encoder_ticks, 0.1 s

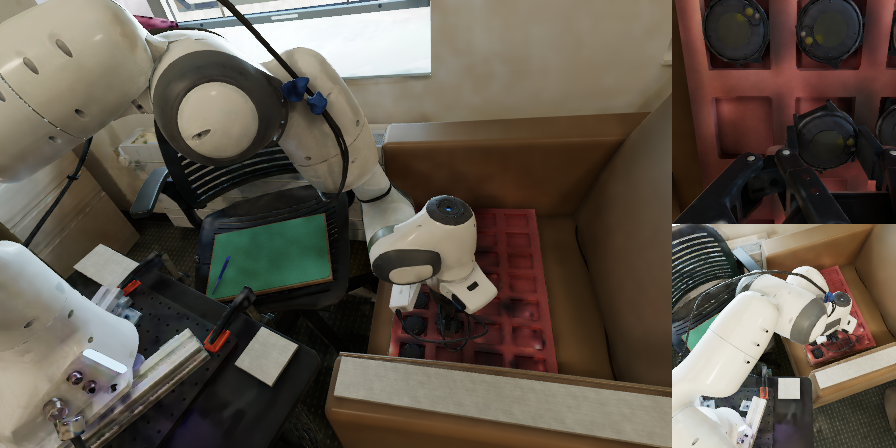R joints -34 77 -6 -88 19 165 17, 444 -397 -245, 0 -2 -100, 95 31 -1, 46. Camera 21 -546 545, 52 48 -71, 52 -83 -19
1660,2929,1984,1047,2266,3922,2240,46

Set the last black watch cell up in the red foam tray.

1649,2954,1990,1085,2263,3903,2232,6
